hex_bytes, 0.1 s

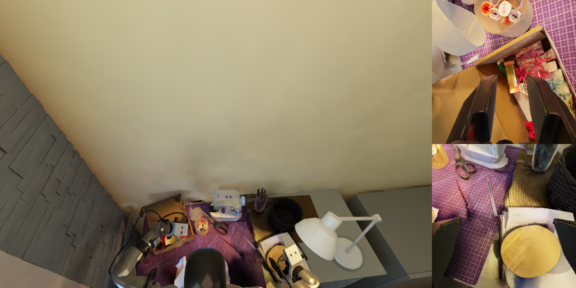R 230 923 260, -37 58 73, 91 5 42, 82. L -199 996 403, 38 85 36, -9 42 -90, 26. Camera 1122, -2 72 69, 100 3 0

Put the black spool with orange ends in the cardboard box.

8008008008008008000008347EA8167CB7AF8DBB03
